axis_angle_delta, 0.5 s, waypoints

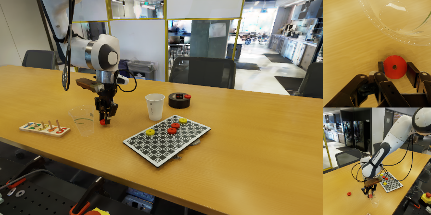R 484 108 26, -24 7 -97, 28 96 0, 36. Camera -3 -370 399, 83 35 -44, 38 -92 -1

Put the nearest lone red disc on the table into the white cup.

position: 5.9 -5.4 11.5; rotation: -0.27 -0.96 -0.09 5.8; gripper: 0.0
